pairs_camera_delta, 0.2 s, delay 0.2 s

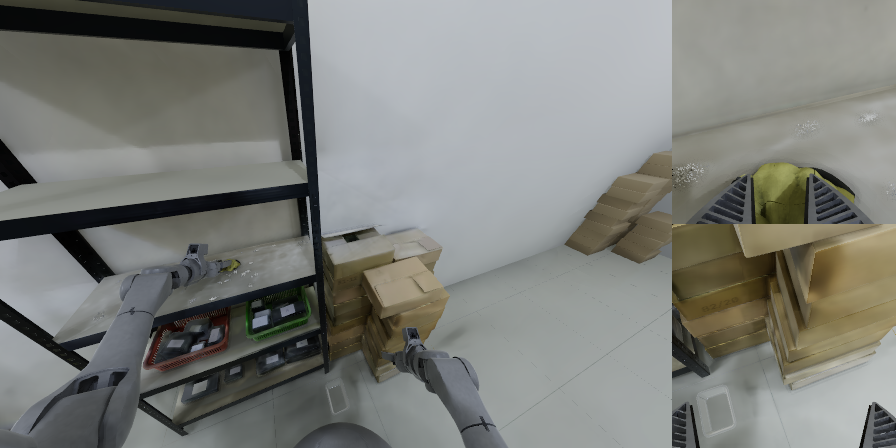R 252 522 773, 0 48 87, 100 0 0, 119. L -501 172 870, -2 5 100, 100 -1 2, 36. Base. Camera 636, 0 -85 -53

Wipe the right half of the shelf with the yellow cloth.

R: position x=+0 y=+0 z=+0 grip=-1 | L: position x=+25 y=-3 z=+4 rotation rx=+0.1 ry=+0.1 rz=-0.1 grip=-1 | base forward=+0 left=+0 turn_left=+0.0
